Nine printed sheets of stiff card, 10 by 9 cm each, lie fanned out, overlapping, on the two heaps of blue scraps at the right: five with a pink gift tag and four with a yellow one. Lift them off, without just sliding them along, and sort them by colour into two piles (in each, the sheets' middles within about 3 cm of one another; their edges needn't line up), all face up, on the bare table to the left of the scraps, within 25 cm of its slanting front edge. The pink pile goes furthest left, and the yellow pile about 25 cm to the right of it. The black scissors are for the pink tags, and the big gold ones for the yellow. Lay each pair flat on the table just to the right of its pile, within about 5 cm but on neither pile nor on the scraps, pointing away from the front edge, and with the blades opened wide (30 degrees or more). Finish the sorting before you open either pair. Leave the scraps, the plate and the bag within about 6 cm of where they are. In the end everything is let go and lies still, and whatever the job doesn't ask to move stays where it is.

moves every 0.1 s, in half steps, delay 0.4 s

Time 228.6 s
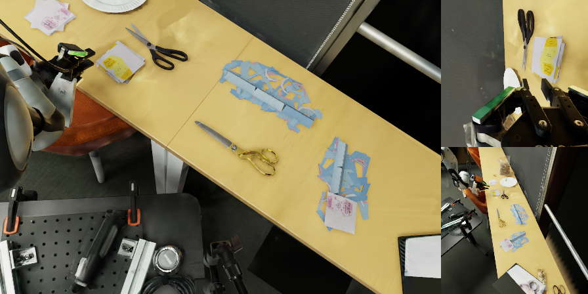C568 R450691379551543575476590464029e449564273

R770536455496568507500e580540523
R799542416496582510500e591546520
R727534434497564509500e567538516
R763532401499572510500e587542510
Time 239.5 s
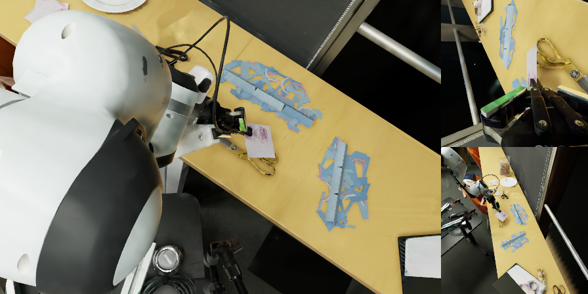C568 R549688333585553496447585499002e475560266

R416478539504476493498
R416478539504476493498
R415480541503476494498
R418482541503476494498
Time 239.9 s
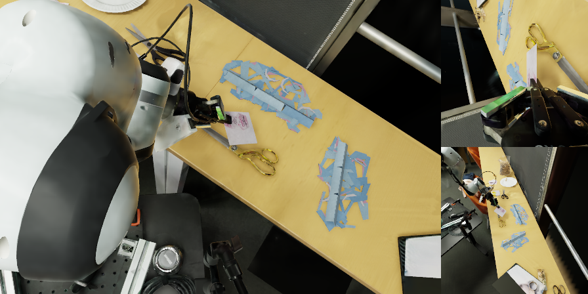C568 R534689341585552506449585492002e470559267

R416482542503476494498
R418484544504476493498
R419484545503476491498
R418486549501476493498
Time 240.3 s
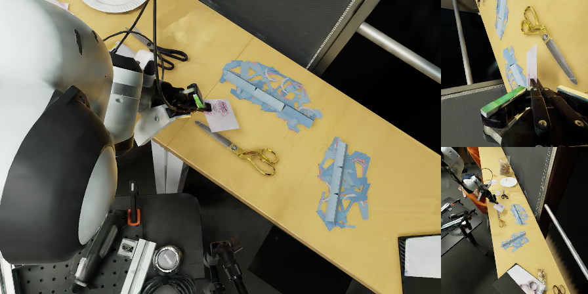C568 R521688348585551514450586487002e465559268

R418490552501476493498
R420492556501476493498
R420496559501474493498
R420500562501474493498
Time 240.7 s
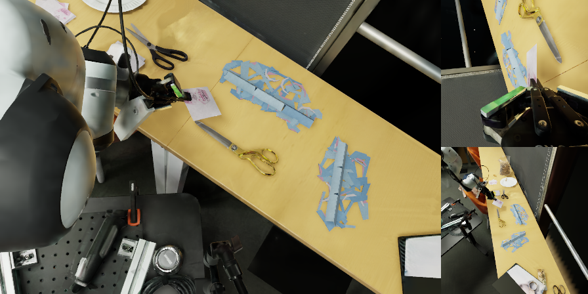C568 R509687354583550523453586482002e461559269

R421502560501476493498
R420502562500476492498
R417502562500474492498
R417502562500474492498
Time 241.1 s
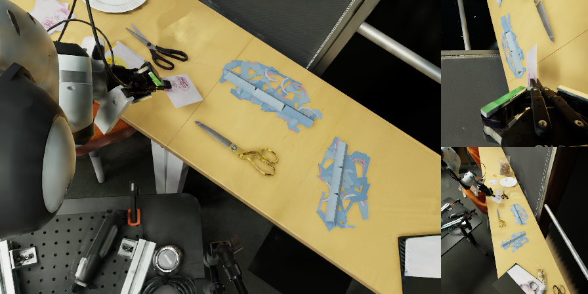C568 R496686362581549532456587477002e457560270

R417502562501474493498
R417502562501476493498
R417502562501476493498
R417502562501476493498
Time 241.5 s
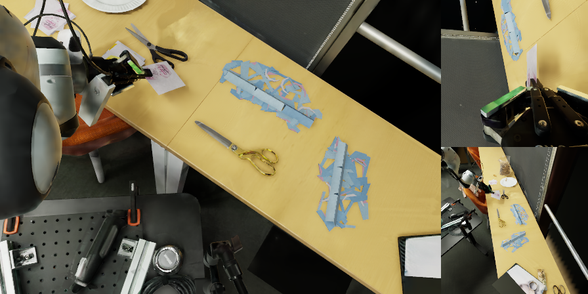C568 R485687368578548539460587473002e454562271

R414502562501474493498
R416502563501476493498
R414502562501476493498
R413504564501474493498
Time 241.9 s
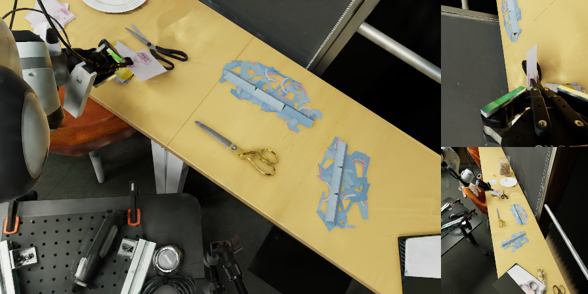C568 R471687376574548548464588468002e450565274

R413504564501474493498
R411506562500474494498
R410506564500474494498
R410506564500474494498
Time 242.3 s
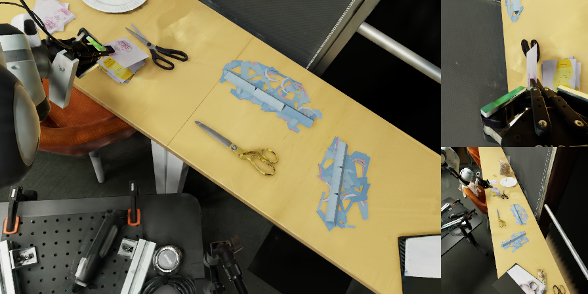C568 R460687383570547554469588464002e448568275

R407508567501474496498
R406510565500472497498
R406510565500472497498
R406510565500472497498
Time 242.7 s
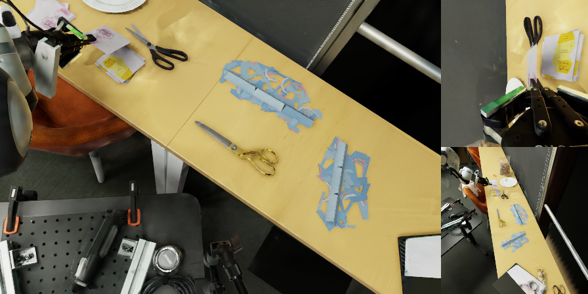C568 R448687390565545561475589461002e444572277

R404508567500474497498
R404508564500474497498
R403510565501472496498
R402514567501470496498
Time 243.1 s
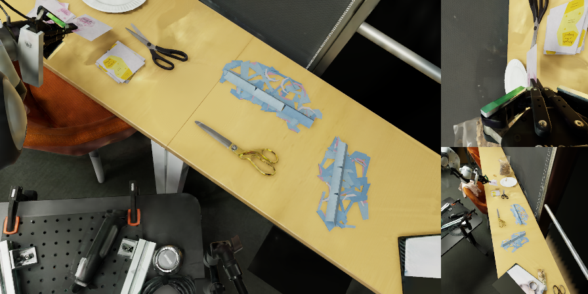C568 R436687398559545567480589458002e441576280

R404516564501470496498
R410528561501476496498
R413536558500482497498
R421552552501486499498
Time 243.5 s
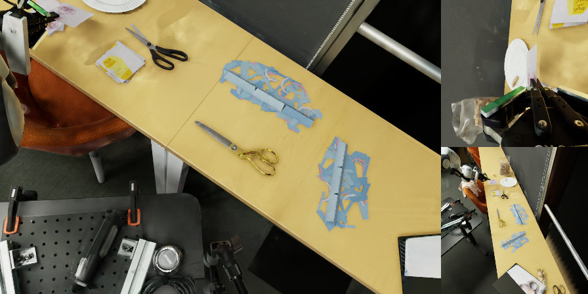C568 R423688405552545573486588456002e438582282

R429566546501490499498
R450564535501492499498
R467554526501494499498
R478534520
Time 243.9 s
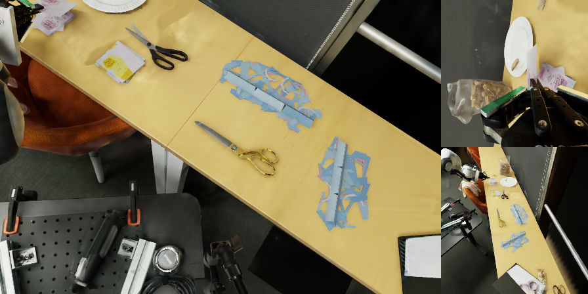C568 R411691413546545577491588454002e434592284

R482514516503494500498
R482502513503494500527
R482496510503494500527
R482498508501494499527
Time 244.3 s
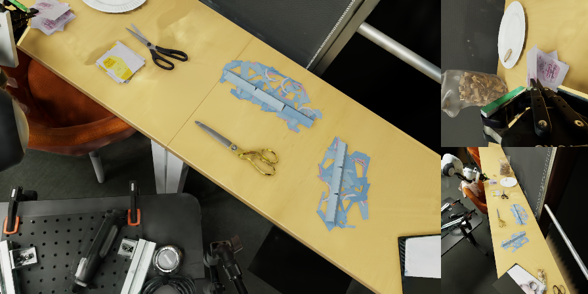C568 R407700416545545577492588454002e432601286

R482500505501494499513
R482500505501494499500
R483502503501494499500
R487502505
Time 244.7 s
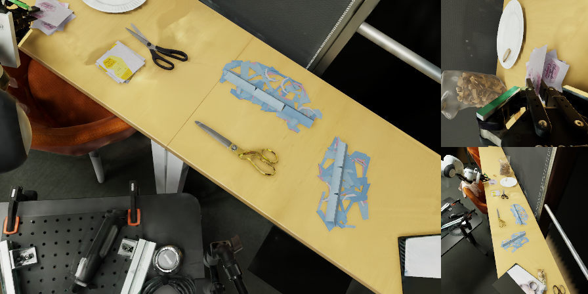C568 R407701417545545577491588454022e432603286

R495502506
R499500504
R503498503
hold
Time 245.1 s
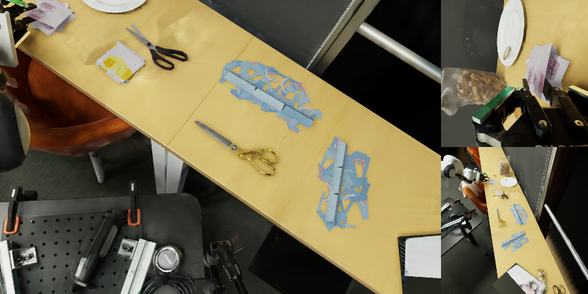C568 R405701417544544578492588454029e431604286

hold
R500498486
R495496470
R494496456
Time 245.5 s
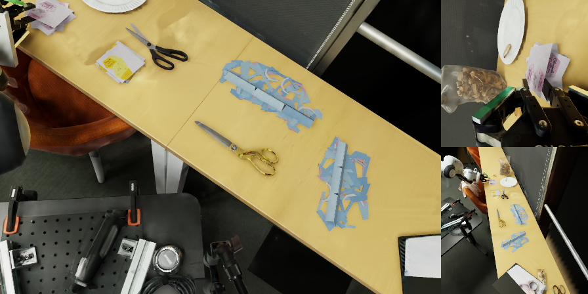C568 R405701417544544579493589454029e431605286

R495492444
R498470441
R504444440
R510418446
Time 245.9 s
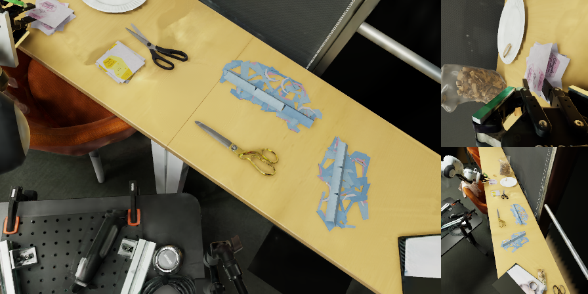C568 R404702416543544579494588454029e431604286

R513404449
R516422454
R518448457
R520474461499506501500
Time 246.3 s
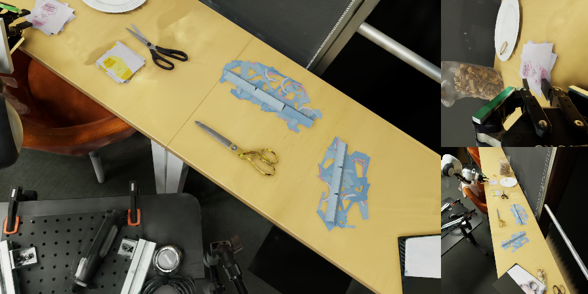C568 R401700412542545579494588453029e430599285

R522488465499508501500
R522492471500508503500
R520490472500508503500
R518490475499506501500
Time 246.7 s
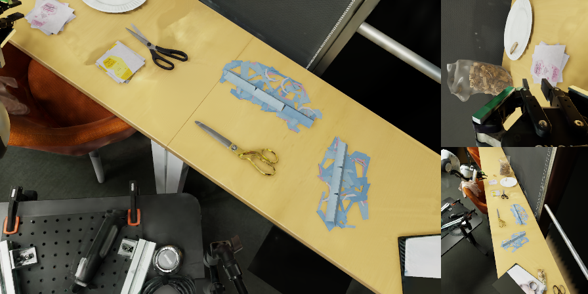C568 R400691410541543580495589454029e431591283

R512496476
R507502481
R504506487
R500508494
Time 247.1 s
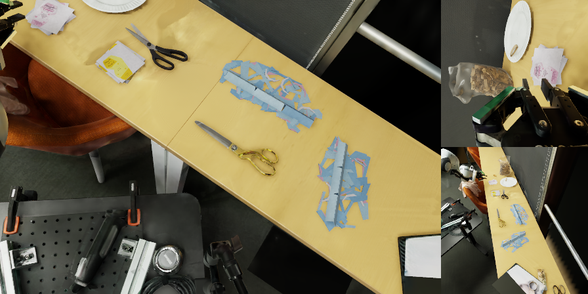C568 R402690408542543580494589455029e431589282

R497506500
R497504503
R497504506
R497502506
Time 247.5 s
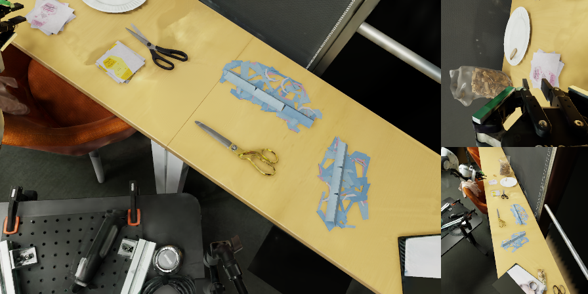C568 R403689406543544579493589454029e431586282

R497502506
R497502506
R497502506
R497502506
R497504506
R497504506
R499504504
R497506503
R497506503
R499506501
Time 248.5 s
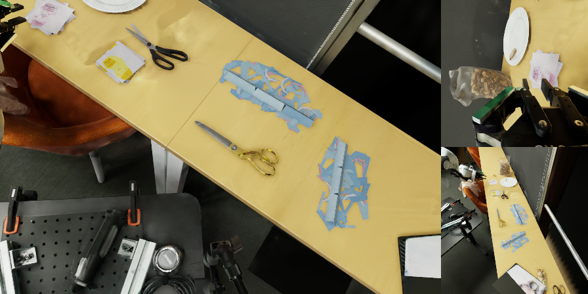C568 R403689406543544579493589454029e431586282

R499504501
hold
hold
hold
hold
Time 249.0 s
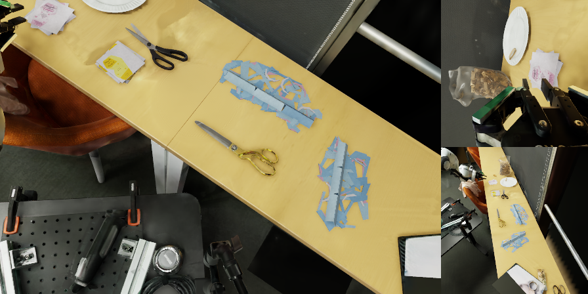C568 R403690406543544579493589454029e431587282

hold
hold
R506500500e500498500
R518502498496504499500e503498500
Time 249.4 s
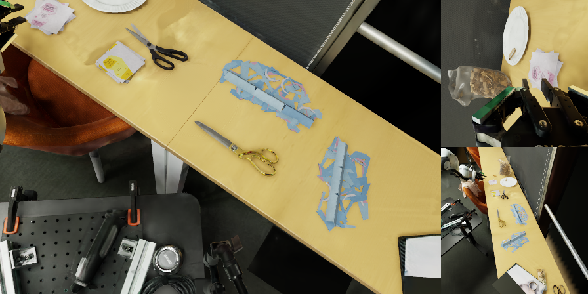C568 R403690406543544579493589454029e431587282

R540506499490508496500e509498503
R565510498484514493500e516496504
R589512496479518494500e523496505
R607516494473520494500e527494506
R623520489467522494500e533492506
R631520483462524497500e536490506
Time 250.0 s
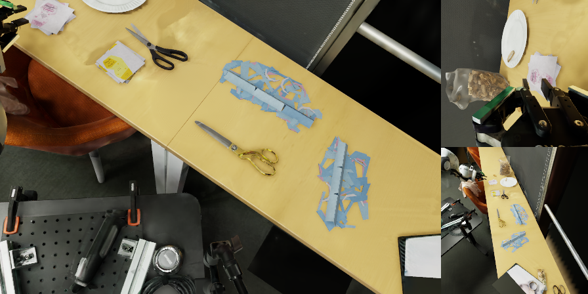C568 R407691406547547575493587451029e433587282

R635520479458524501500e541488506
R635518473456522506500e543486504
R633516469455520510500e547484503
R629514465455518516500e548482501
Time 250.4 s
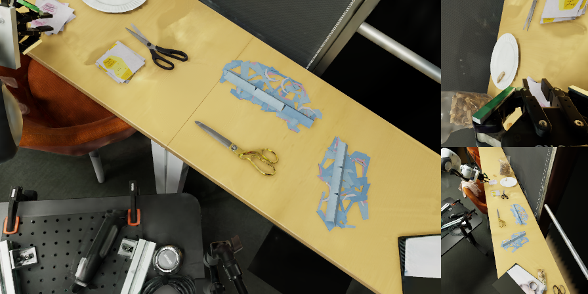C568 R422695404556555562490579439029e436587283

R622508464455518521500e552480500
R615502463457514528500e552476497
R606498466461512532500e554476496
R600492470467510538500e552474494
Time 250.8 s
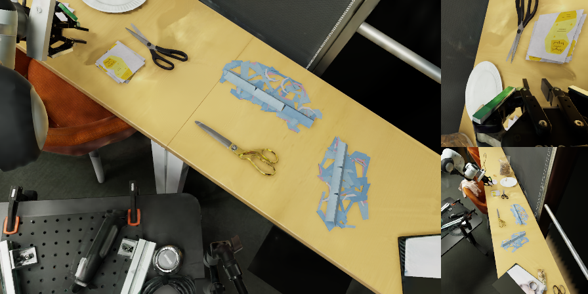C568 R446700398562571534477558422029e444587285

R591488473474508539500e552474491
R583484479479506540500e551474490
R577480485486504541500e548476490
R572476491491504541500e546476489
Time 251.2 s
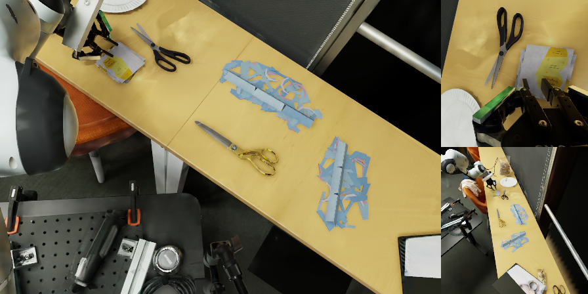C568 R463704392551586508462531413029e452587286

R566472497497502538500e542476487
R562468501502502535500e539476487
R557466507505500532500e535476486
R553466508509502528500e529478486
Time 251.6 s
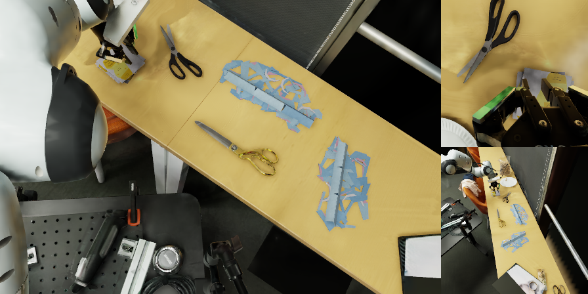C568 R473704388533594496455512411029e459586285

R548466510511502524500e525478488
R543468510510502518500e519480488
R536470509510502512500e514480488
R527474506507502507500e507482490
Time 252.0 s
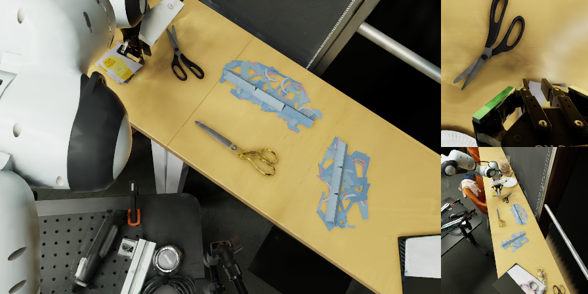C568 R482702388510599494454499411029e466585284

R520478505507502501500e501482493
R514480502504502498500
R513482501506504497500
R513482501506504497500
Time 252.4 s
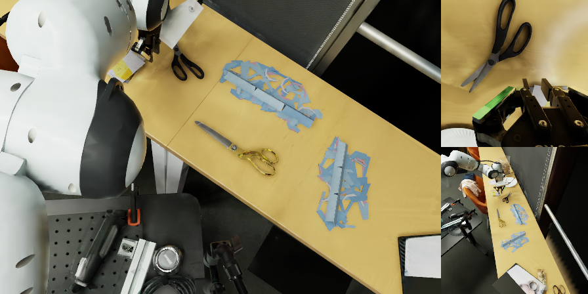C568 R486700389499600497454497411029e469584284

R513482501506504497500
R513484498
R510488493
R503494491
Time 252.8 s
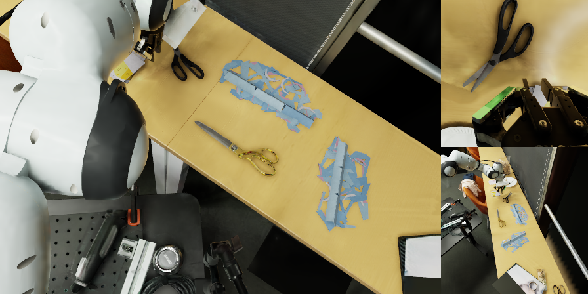C568 R487699390499600498455498411029e470584284

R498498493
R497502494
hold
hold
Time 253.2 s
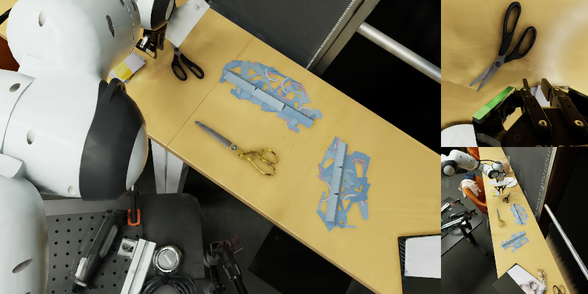C568 R489697390500600500454500411029e470582283

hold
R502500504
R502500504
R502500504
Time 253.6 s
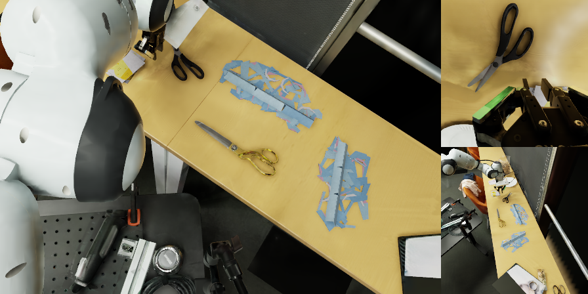C568 R488697389500600500454500411029e469581282

R502500504
R502500504
R502500504
R514510500500514500490
R527520495500528500490
R539530490500540500491
R545542487500544500500
R531538491500532500500
R527540492500530500500
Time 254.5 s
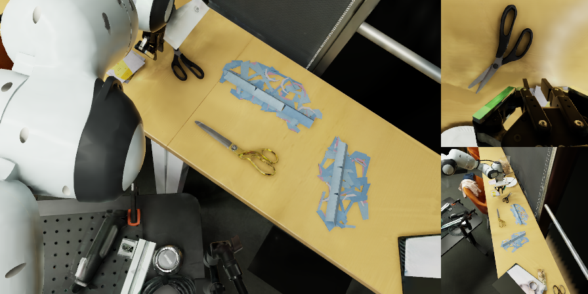C568 R489697389500600500450500413024e469581283

R522538494500528500500
R522536494500528500500
R517530497500520500500
R514528497500516500500
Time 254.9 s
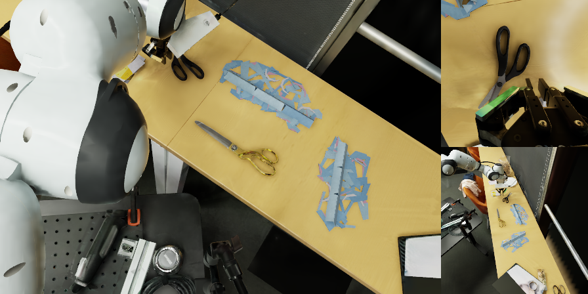C568 R495700387500600499433500426019e470582283

R513526498500516500500
R513526498500516500500
R516528498500516500500
R516530498500516500500
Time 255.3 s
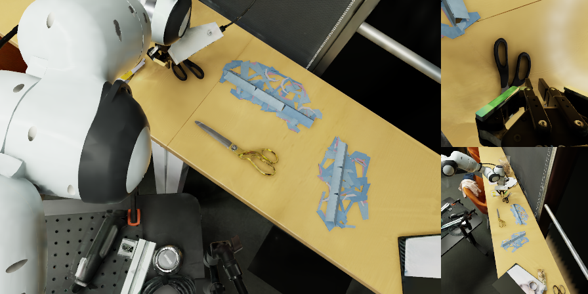C568 R498703386500600499424500435019e471583283

R514528500501514501500
R510526501501510501500
R504522501
R501518501
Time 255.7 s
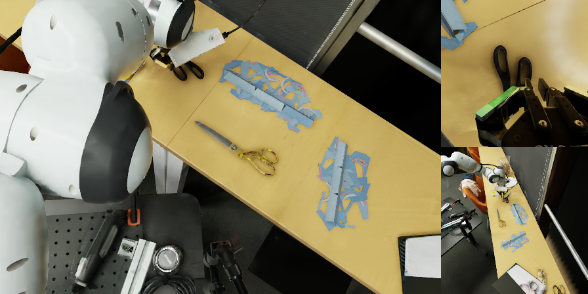C568 R501704385500600499418499442019e471584283

R501516501
R501516501
R501516501
R501514501
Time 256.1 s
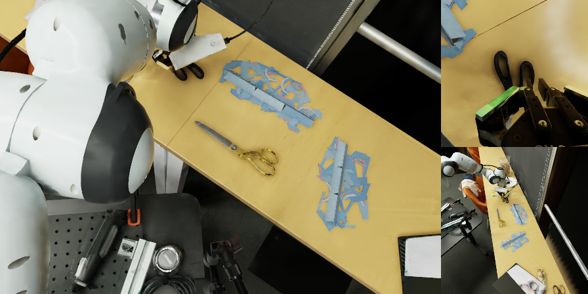C568 R502705385500600499416499446019e472585284

R501512501
R500506503
R499502504
R499498504
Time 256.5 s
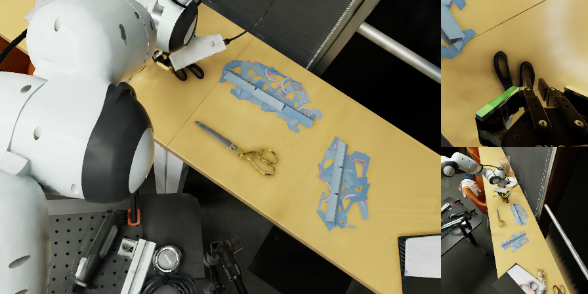C568 R502707385500600499416499446019e472585284

R499496504
R499496504
hold
hold
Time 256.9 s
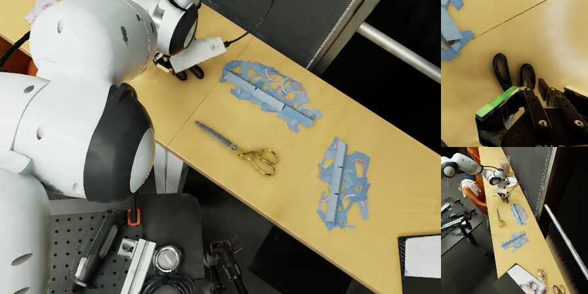C568 R502708384500600499416500446019e472586284

hold
hold
hold
R499506499
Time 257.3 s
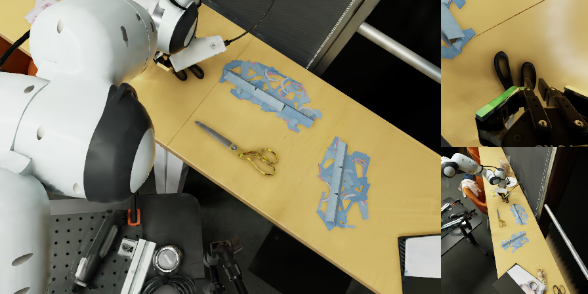C568 R502707385500600500416500446019e472586284

R499510499
R500512497
R500514497
R500516497
R500518497
R500514500
R500510503
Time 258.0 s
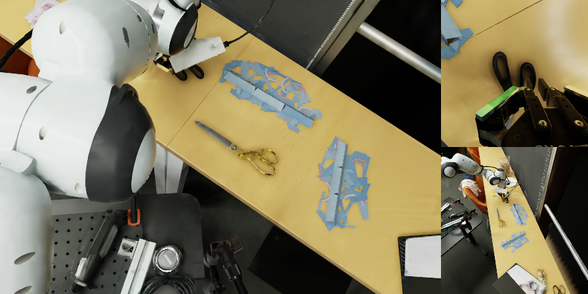C568 R502709385499600500416499446019e472587284

R502504504
R502502504
R503500506
R502500504
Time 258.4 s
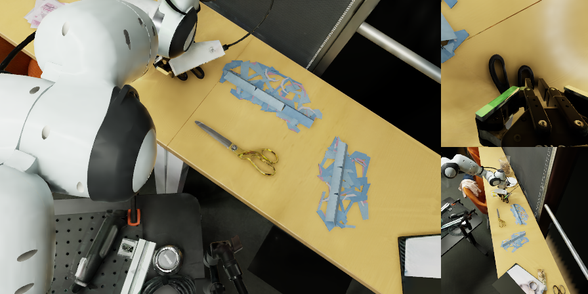C568 R501711384499600498416498446019e472588285

hold
hold
hold
R499500499500498500481
R500500497500498500481
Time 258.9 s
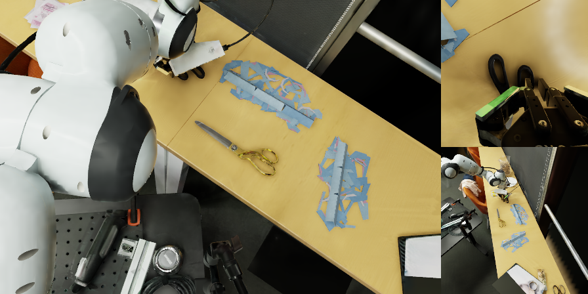C568 R502711384499600499416499446019e472588285

R500500497500498500481
R500500497499498499493
R500500497499498499493
R500500497499500499493
